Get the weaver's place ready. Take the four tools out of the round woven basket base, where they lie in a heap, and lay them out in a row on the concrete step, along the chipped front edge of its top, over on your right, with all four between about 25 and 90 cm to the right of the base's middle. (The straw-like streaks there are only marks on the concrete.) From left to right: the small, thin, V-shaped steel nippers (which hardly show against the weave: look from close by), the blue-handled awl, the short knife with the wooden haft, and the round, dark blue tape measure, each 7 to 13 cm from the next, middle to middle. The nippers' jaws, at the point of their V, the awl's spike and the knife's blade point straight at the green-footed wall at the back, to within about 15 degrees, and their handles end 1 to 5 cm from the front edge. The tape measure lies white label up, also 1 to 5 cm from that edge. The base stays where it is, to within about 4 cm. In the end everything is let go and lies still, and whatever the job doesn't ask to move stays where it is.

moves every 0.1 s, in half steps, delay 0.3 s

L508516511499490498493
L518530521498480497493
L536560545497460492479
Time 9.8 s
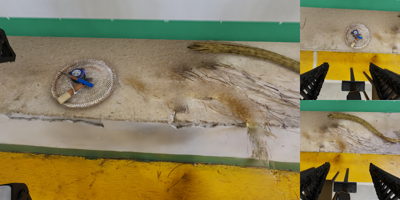C554 R595580328501586550600502494094 L413580337500587549600502496094

L546580565498442491483
L552596586501422492473
L551604599506410491482
L551600604512400493475
L549596603520396493484
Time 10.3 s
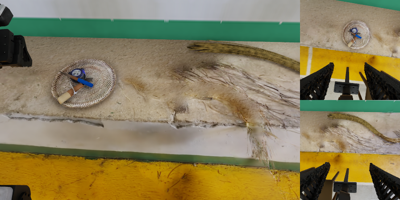C554 R595580328501586550600502494094 L419589340498590544600499505071

L548594601525396494491
L549596598526398495500
L540588587525408496500
L534572579526418498500
L525538566527434500500
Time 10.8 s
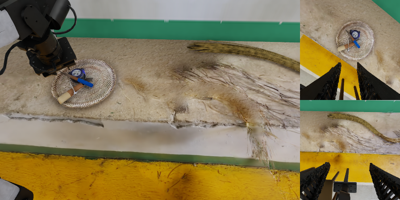C554 R595580328501586550600502494094 L436614359479591537583497555038

L515520554526446501500
L505504534520464503500
L496496518514476505500
L492492509509486506500
L493490508506492505500
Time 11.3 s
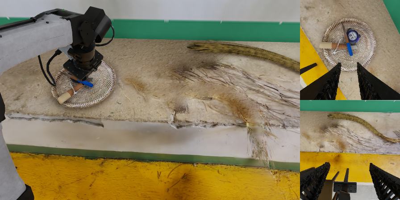C554 R595580328501586550600502494094 L444630371467589533555490583038

L493490508505494506500
L495492506505494506500
L495494504502496506500
L496500501
L496504498
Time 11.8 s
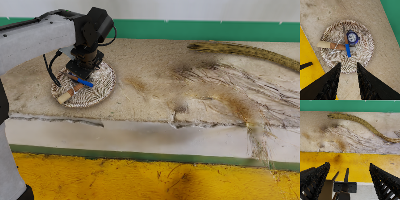C554 R595580328501586550600502494094 L444630372465587534550487586038

L498504497
L498502494
L498500494
L499500496
hold
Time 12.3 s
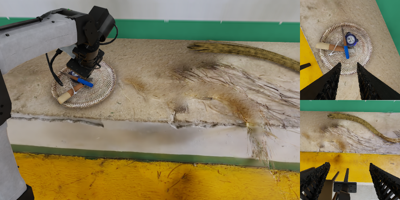C554 R595580328501586550600502494094 L444629374463586535548485586038

hold
hold
hold
hold
hold
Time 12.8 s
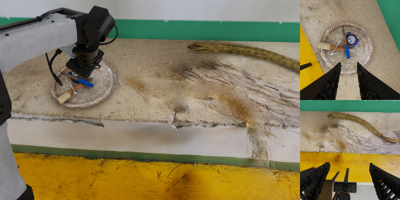C554 R595580328501586550600502494094 L444629373462586535548486586038

L504508499506496505500
L510514500514492512500
L513520500520486517500
L510530500524482519500
L504542502526478521500
L500546503528478524500
L498546504524480522500
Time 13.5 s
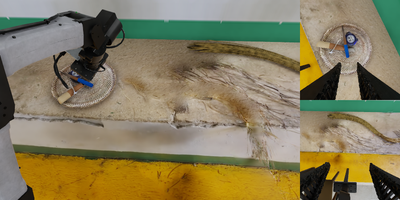C554 R595580328501586550600502494094 L446629372459583537548485586038

L497542502523482520500
L483542508512482516500
L468546511505482514500
L461550514498484511500
L463540518497486510500
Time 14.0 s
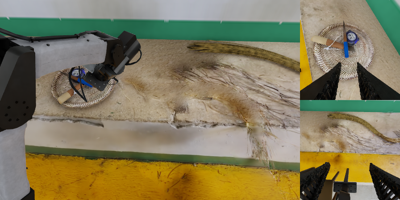C554 R595580328501587550600502494094 L449638373444571542542481589038

L464526519498486507500
L468518517499488506500
L469516508498490507500
L468518501496492508500
L471516502496494508500
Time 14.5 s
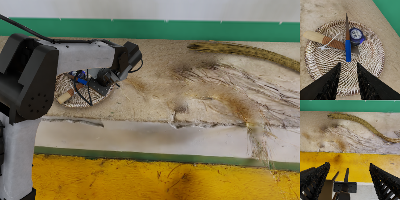C554 R595580328501587550600502494094 L446648375438569536537485592038

L471514502496494505500
L472512503496494505500
L475510504498494504500
L475510504496494505500
L477510502496494505500
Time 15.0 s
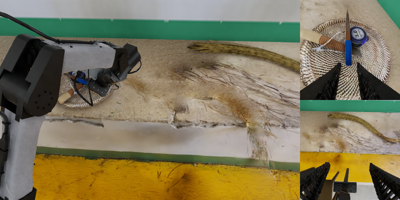C554 R595580328501587550600502494094 L444651376436569533535487593038

L478508501498494504500
L478504497496496505500
L478504494496496505500
L478504494496496505500
L478504494496496505500
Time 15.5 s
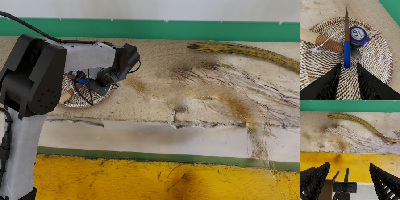C554 R595580328501587550600502494094 L443652377435569532534488593038

L481504494498496504500
L486504495
L494504495
L498504494
L498504494
L498504494
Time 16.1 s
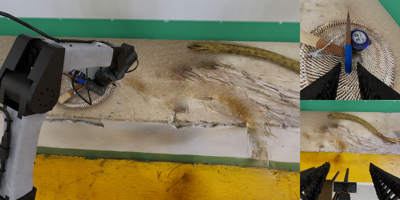C554 R595580328501587550600502494094 L441652377434568531532488594038

L498504494
L499502496
hold
hold
hold
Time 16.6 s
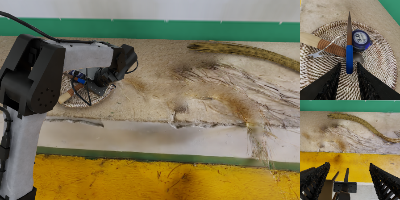C554 R595580328501587550600502494094 L440652377433568531532489594038

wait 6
L502502499499500498495
L502502499499500498495
L503500500499500498490
L504500502502500499490
L504500505502500499490
L505500506503500498490
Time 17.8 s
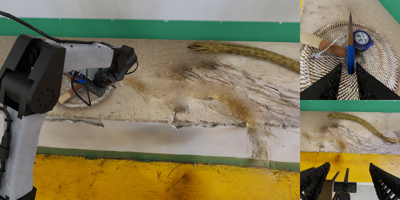C554 R595580328501587550600502494094 L440653376432567530532490594032

L505498506503500498490
L505498506503500498490
L504498505502500499492
L501498504502500499493
L501498504502500499495
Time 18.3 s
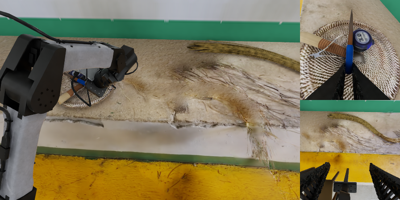C554 R595580328501587550600502494094 L440653376433568530532490594015

L502498503502500499495
L502498503502500499505
L502498503
L502498503
L502496503
